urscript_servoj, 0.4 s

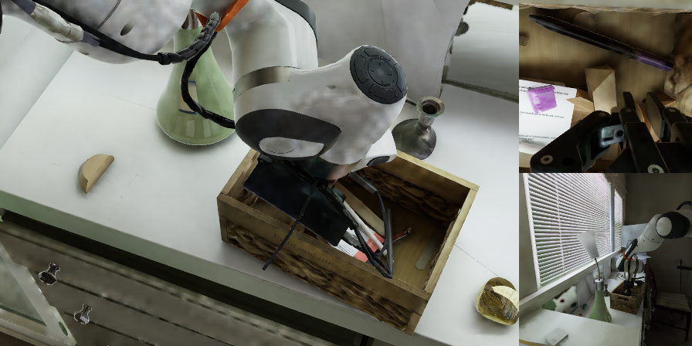R joints -14 29 -14 -113 28 129 -57, 524 -217 38, -3 30 -96, -17 94 30, 19. Camera 78 -532 879, 45 36 -82, 63 -77 0
servoj([-0.2475, 0.5033, -0.2447, -1.9726, 0.4827, 2.2475, -0.9984])
rq_move(201)

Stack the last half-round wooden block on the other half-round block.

servoj([-0.2377, 0.5373, -0.2488, -1.9316, 0.4645, 2.2307, -0.9664])
rq_move(202)
